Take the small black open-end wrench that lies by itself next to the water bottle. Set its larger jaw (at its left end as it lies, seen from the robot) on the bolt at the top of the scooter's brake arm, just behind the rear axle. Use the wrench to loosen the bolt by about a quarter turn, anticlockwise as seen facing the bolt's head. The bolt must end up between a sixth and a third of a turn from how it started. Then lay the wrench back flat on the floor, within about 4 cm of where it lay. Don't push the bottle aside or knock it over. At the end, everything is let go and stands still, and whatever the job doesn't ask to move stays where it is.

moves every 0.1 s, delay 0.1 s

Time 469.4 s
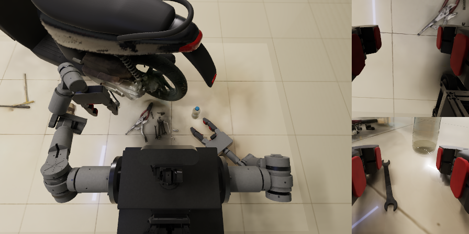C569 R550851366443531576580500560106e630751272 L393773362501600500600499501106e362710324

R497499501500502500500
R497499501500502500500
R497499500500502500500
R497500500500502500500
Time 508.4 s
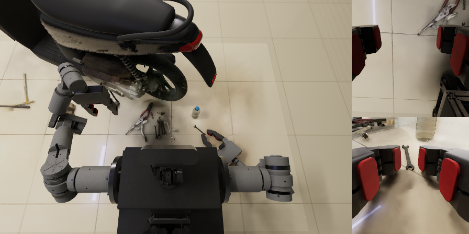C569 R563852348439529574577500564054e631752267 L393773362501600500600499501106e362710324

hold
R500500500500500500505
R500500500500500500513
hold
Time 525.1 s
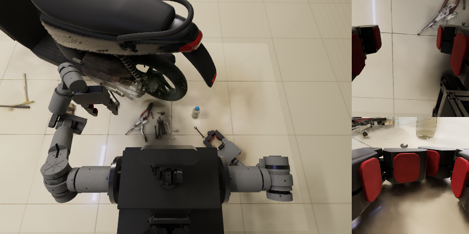C569 R563853348439527574577500564001e623755264 L393773362501600500600499501106e362710324

R498502497
R496504495
R498502498
hold
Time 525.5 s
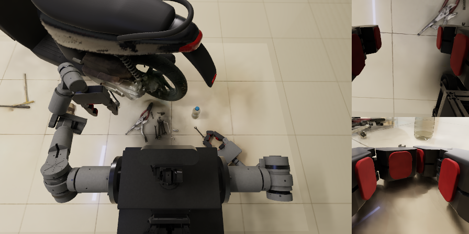C569 R564853349439528574577500563001e624755264 L393773362501600500600499501106e362710324

hold
hold
hold
hold
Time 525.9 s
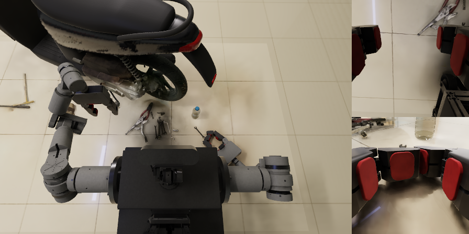C569 R563854348439528574577500564001e623755264 L393773362501600500600499501106e362710324

hold
hold
hold
hold
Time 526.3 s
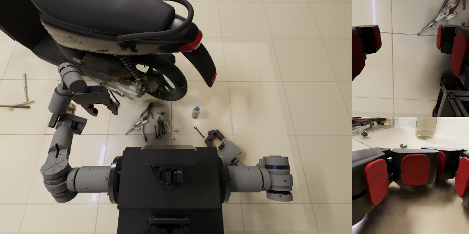C569 R563853349439528574577500563001e623755264 L393773362501600500600499501106e362710324

hold
hold
hold
hold
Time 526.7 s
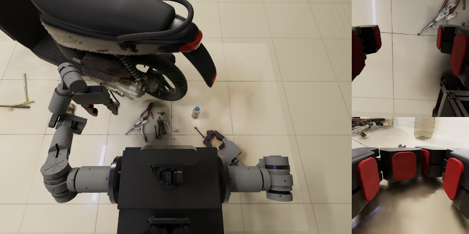C569 R564853349439528574577500563001e623755264 L393773362501600500600499501106e362710324

hold
hold
hold
R495504495
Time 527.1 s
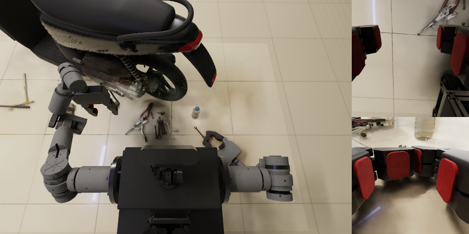C569 R563853348439527574577500564001e624755264 L393773362501600500600499501106e362710324

R495504495
R497501498
hold
hold
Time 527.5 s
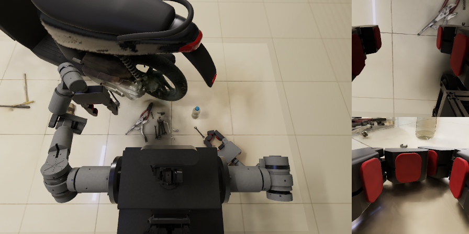C569 R563854348439528574577500564000e623755264 L393773362501600500600499501106e362710324

hold
R495504495
R495504495
hold
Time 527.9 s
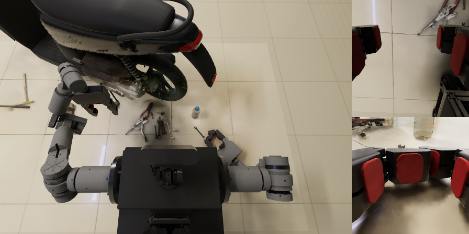C569 R564853349439527575577500563001e623755264 L393773362501600500600499501106e362710324

hold
hold
hold
hold
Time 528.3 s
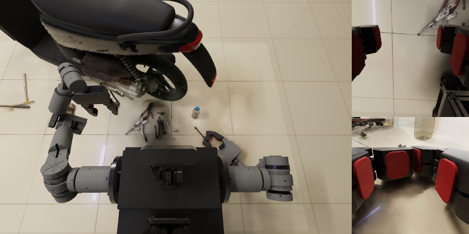C569 R564853348439528574577500563001e623755264 L393773362501600500600499501106e362710324

hold
hold
hold
hold
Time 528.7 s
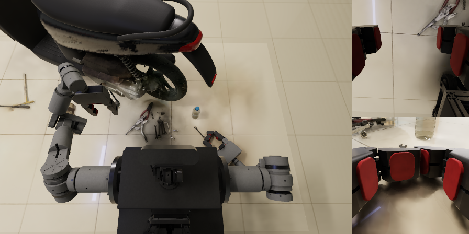C569 R563854348439528574577500564000e623755264 L393773362501600500600499501106e362710324

hold
hold
hold
hold
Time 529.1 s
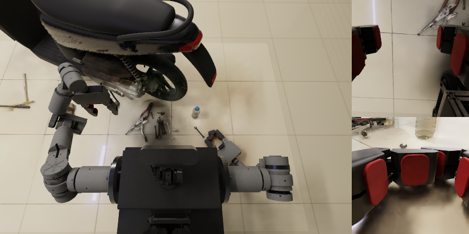C569 R564853348439528574577500563001e623755264 L393773362501600500600499501106e362710324

hold
hold
hold
R497503497
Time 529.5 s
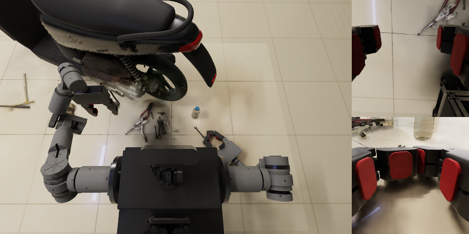C569 R564853349439527574577500563001e624755264 L393773362501600500600499501106e362710324

R494501495
R498492498
R495490497499499499540e532485514
R500490500500499499540
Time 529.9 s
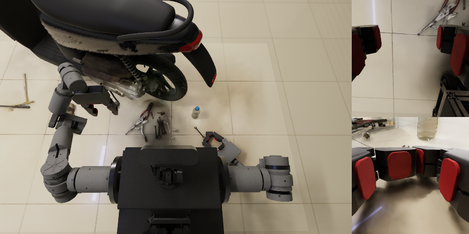C569 R562852346438528574577502564002e628753265 L393773362501600500600499501106e362710324

R503496503501500499540
R500501500500500500517
R499502500500500500520
R500502500500500500505
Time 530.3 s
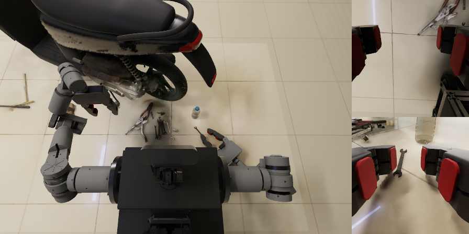C569 R563850348439528574577500564059e633751267 L393773362501600500600499501106e362710324

R500502500500500500507
hold
R500500501500500500512
hold
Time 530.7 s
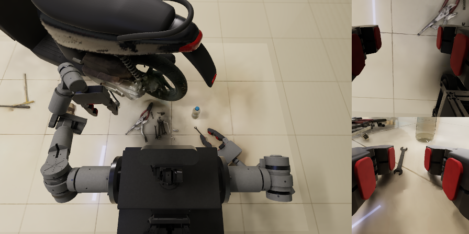C569 R563851348439529574577500564065e632751267 L393773362501600500600499501106e362710324

hold
R500500500500500500514
hold
hold
